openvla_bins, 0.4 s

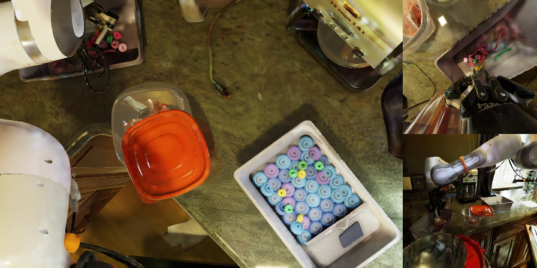R -201 -229 982, 15 4 99, -88 -45 15, 28. Camera 999, -16 -5 -99

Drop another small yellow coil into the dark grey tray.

155 155 95 129 128 126 82
